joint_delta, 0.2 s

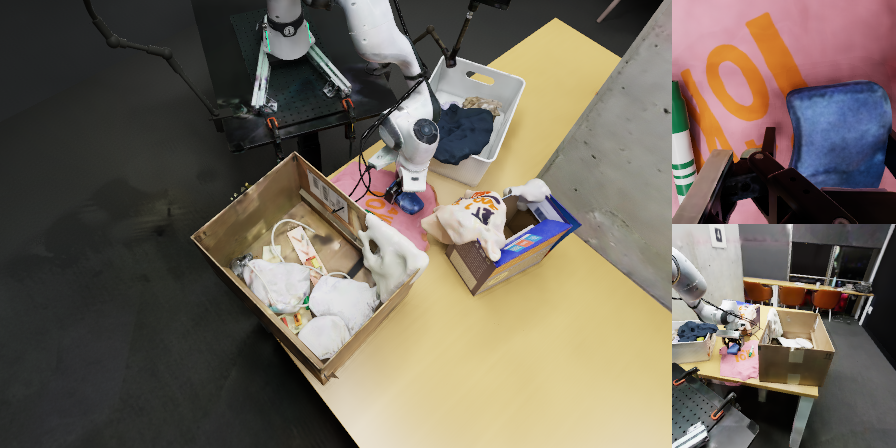R joints 20 58 -2 -86 0 139 -10, 630 213 32, -8 -5 -100, -49 87 0, 78. Camera 1275 -174 1221, -44 12 -89, 27 96 0

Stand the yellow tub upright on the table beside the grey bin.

R501498500500500496500499
